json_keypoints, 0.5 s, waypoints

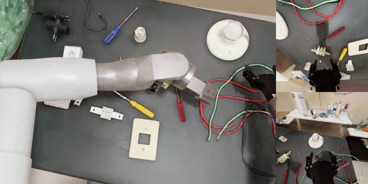R 465 -280 153, 79 13 -60, 15 -99 -1, 70. L 427 -2 74, 17 10 -98, -94 32 -13, 58. Camera 149 21 986, 24 3 -97, 14 -99 0
{"right": {"points": [370.7, -295.3, 225.6, 458.7, -235.6, 154.0, 472.1, -324.8, 152.9]}, "left": {"points": [406.5, -13.9, 191.2, 390.9, 10.2, 68.4, 463.8, -15.0, 78.8]}}

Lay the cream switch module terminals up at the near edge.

{"right": {"points": [370.6, -295.1, 225.4, 458.6, -235.4, 153.7, 472.0, -324.6, 152.8]}, "left": {"points": [405.1, -82.4, 178.1, 390.0, -34.2, 62.6, 455.8, -74.6, 62.9]}}
